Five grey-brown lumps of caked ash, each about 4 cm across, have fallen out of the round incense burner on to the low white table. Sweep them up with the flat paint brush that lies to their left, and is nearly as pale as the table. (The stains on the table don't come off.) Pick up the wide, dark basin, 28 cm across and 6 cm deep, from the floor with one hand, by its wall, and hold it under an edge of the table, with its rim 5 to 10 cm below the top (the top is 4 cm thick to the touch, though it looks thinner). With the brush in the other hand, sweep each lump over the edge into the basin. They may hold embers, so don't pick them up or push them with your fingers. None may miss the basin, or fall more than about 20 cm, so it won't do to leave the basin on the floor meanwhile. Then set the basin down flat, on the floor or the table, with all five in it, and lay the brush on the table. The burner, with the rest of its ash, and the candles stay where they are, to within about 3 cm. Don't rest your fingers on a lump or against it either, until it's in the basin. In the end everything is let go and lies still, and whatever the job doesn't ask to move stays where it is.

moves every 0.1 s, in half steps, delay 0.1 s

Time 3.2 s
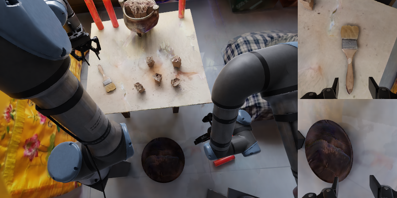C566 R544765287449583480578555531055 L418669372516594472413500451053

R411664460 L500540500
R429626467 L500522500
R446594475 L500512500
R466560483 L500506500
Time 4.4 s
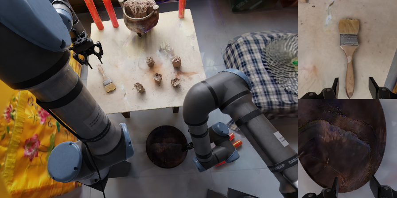C566 R529792281448583479577556531055 L418676372516594471413500452053

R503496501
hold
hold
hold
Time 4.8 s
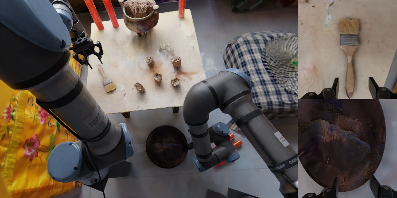C566 R530791281448583479577556531055 L418676372516594471413500452053

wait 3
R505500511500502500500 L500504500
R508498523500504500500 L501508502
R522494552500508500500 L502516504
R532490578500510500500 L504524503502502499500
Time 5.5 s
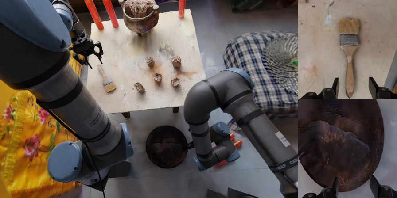C566 R530791282448583479577556531055 L418676372516594471413500452053

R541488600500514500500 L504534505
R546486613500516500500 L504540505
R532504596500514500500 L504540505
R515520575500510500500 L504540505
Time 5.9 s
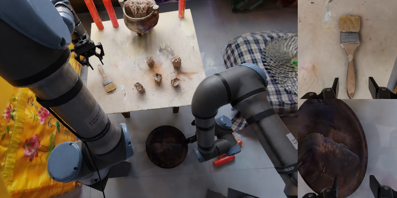C566 R534790293447583482579556527055 L418679372516595471412500452053

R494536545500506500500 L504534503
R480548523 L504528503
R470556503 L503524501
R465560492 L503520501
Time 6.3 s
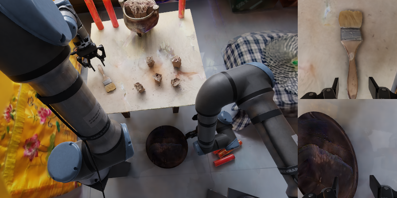C566 R535793300447583484579556524055 L418683373516595472412500452053

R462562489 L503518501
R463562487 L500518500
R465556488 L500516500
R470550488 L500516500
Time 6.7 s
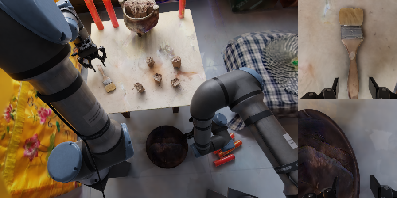C566 R531799300447583484579556524055 L419685373516595472412500452053

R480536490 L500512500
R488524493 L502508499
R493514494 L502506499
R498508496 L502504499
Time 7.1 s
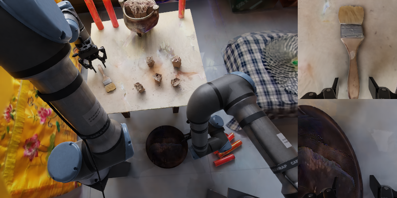C566 R527804299446583484579556524055 L419686373516595472412500452053

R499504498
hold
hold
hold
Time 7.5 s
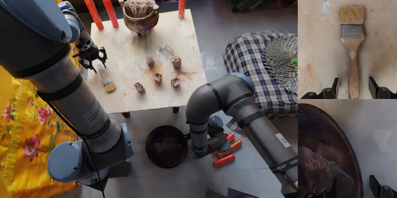C566 R527805298447583484579556524055 L419687373516594471412500452053

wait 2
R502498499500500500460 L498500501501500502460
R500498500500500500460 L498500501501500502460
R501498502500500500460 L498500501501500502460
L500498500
